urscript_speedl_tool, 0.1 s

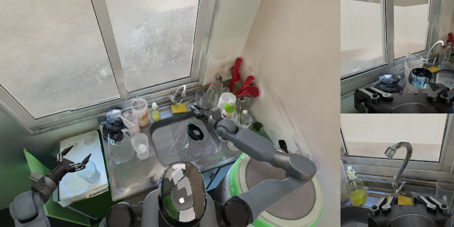R 152 999 743, -50 41 76, 84 -1 55, 28. L -409 891 404, 38 27 88, 92 -1 -39, 103. Camera 1168, 1 82 57, 100 -1 0

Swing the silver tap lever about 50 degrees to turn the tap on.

speedl(in_tool([-0.012, -0.029, 0.168, 0.01, -0.04, 0.00]), a=5) # right
rq_move(189) # right
speedl(in_tool([0.000, 0.000, 0.000, 0.00, 0.00, 0.00]), a=5) # left
rq_move(0) # left
